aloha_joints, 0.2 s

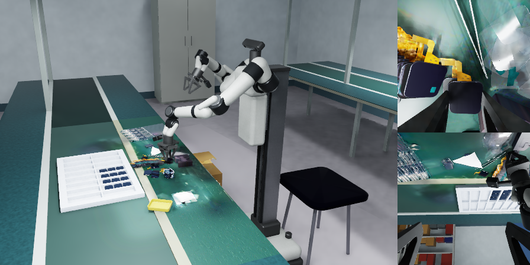R joints 47 78 110 -141 23 -66 -92, 274 -247 341, 55 1 -83, 1 100 1, 89. L joints -47 -6 -65 -61 16 75 -29, 449 -59 23, 1 0 -100, -91 -42 -1, 34. Camera 926 1692 829, -33 -88 -34, -94 35 0
[-0.819, -0.107, -1.138, -1.071, 0.282, 1.309, -0.513, 0.38, 0.822, 1.358, 1.914, -2.466, 0.409, -1.158, -1.611, 0.99]

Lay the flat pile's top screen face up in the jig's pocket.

[-0.825, -0.082, -1.133, -1.116, 0.306, 1.341, -0.503, 0.34, 0.822, 1.358, 1.914, -2.466, 0.409, -1.158, -1.611, 0.99]
